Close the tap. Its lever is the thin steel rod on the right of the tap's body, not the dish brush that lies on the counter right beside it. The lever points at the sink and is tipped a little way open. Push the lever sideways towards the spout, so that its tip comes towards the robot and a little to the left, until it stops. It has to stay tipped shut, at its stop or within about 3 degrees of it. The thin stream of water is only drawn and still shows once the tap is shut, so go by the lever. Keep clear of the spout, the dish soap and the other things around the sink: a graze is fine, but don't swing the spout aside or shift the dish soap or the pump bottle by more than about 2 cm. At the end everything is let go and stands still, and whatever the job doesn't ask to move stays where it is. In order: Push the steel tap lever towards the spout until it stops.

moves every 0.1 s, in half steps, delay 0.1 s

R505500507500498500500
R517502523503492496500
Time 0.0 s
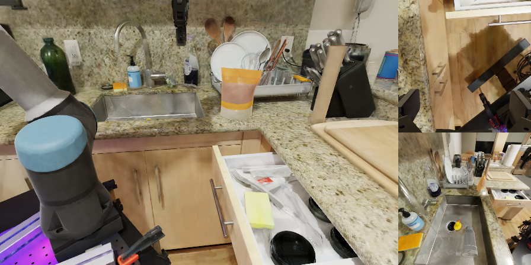C528 R489514397500600501503501400085

R533506550505482495500
R546512578509472491500
R556520608512464490500
R559526637514456486500
R557532667515448484500
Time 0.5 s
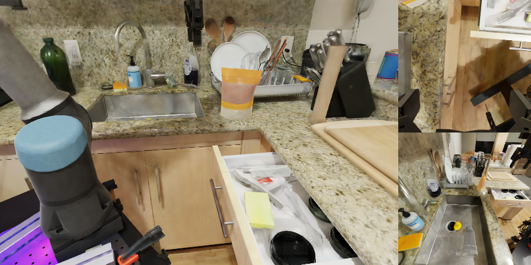C528 R498516412506600508522506403085

R545540691517442482500
R527550713519438483500
R504560727521436481500
R478570740521434481500
R449578743524432479500
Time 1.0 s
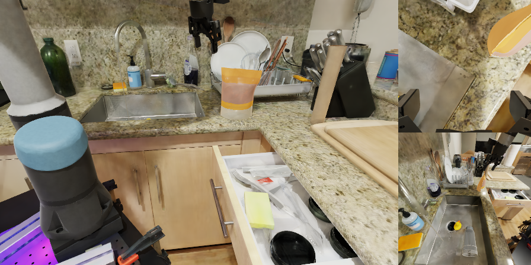C528 R506526458513595527565512425085

R419584740523432481500
R393588728523434481500
R372592709523436481500
R355592686523440483500
R347590660523444485500
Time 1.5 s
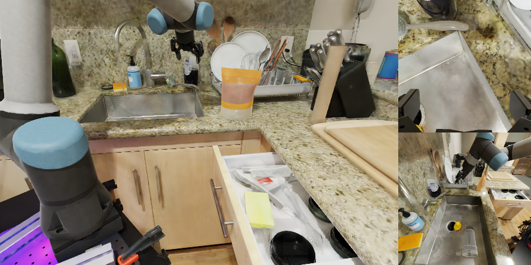C528 R485545510507586550595510470085

R349584634520450487500
R360576605518456487500
R378564580514464490500
R404550554509474493500
R440534531505484497500
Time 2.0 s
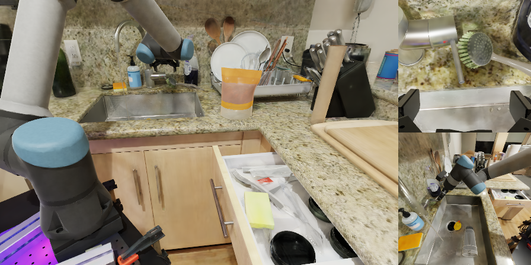C528 R454561536496578563600501505085

R472518512502494498500
R491508503
R496504499
R496506499
R496506497
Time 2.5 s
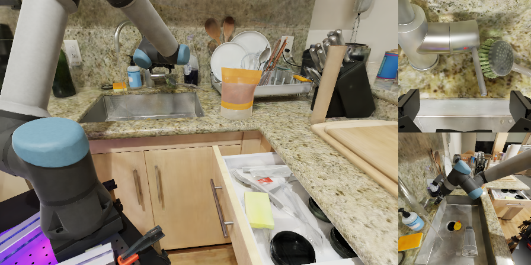C528 R449564539494576564600500510085

R498506500
R498504498
hold
hold
hold
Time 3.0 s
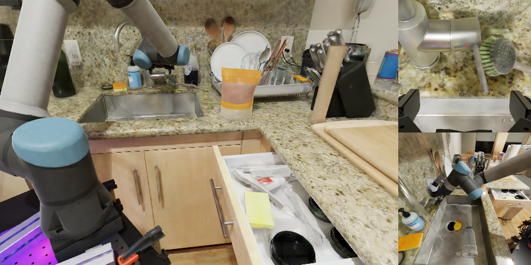C528 R449565539494577564600500510085

hold
R497508508
R494516515
R496516515
R496516515
R497518518
R498516514
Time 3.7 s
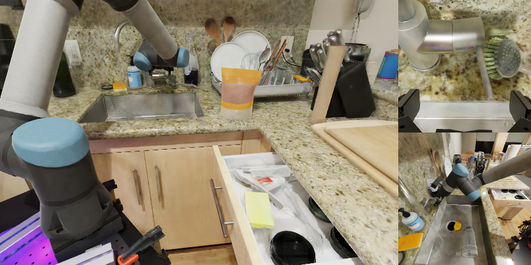C528 R448567542493577564599500510085

R500518514500498500500
R497520516
R497518516
R497518516
R499520518
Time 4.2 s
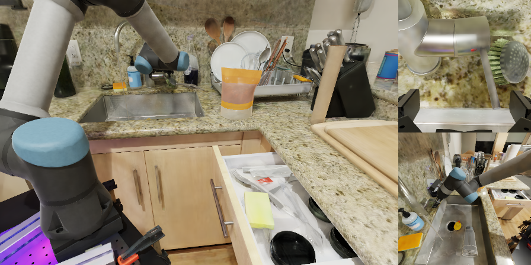C528 R447571545493577564599500511085

R499518516
R492514511
R485512508
R481510507
R483504503
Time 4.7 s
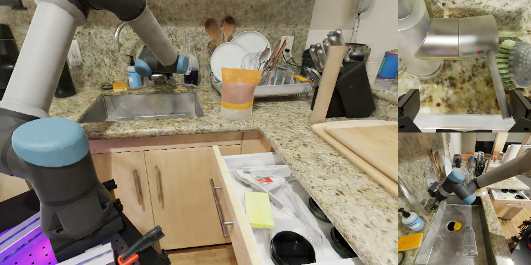C528 R445574547493577564599500511085

R484502499
R484502499
R484502497
R486500498
R490500498
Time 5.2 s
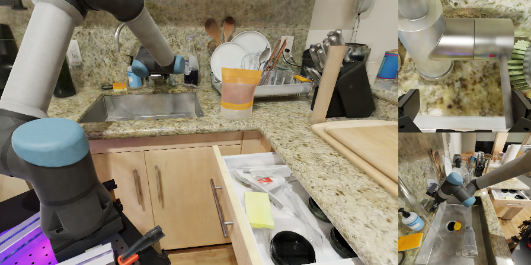C528 R441575547493577564599500511085

R492498499
R492498499
R494498499
R500498500
R508498501
R512492498
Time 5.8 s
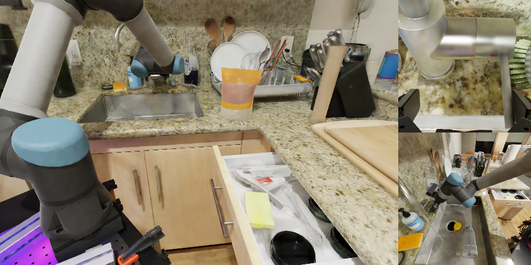C528 R441575547493577564599500511085

R517486495
R514480486
R513476482
R508482485
R508482485
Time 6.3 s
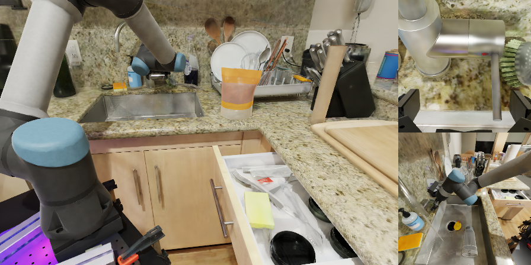C528 R443572545493577564599500511085

R507480483
R508474477
R508474477
R508474477
R508472477
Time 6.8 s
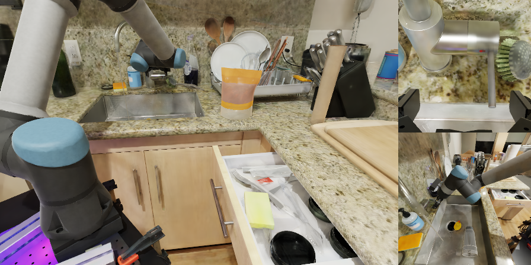C528 R443567541493577564599500511085

R508472477
R507476479
R506486487
R505494495
R504500499
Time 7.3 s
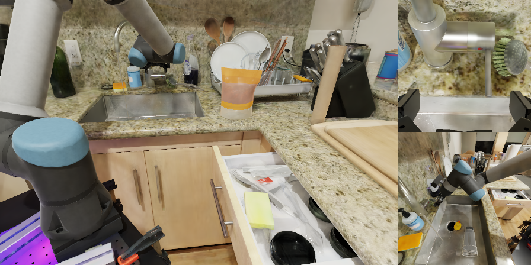C528 R444562537493577564599500511085

R506500499
R506500499
R504500499
hold
hold
hold
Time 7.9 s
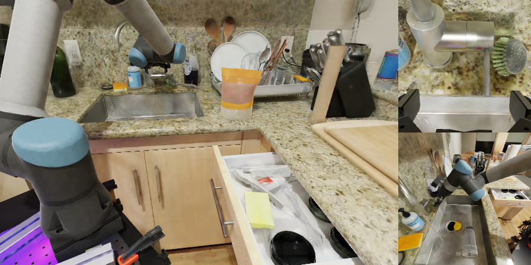C528 R444562537493577564599500511085

hold
hold
hold
hold
hold
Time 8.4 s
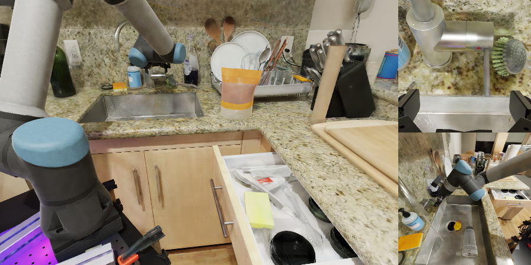C528 R444562537493577564599500511085

hold
hold
hold
hold
hold
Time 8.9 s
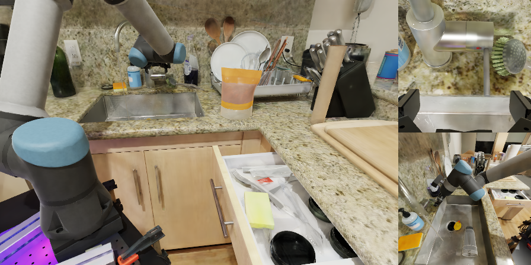C528 R444562537493577564599500511085

done
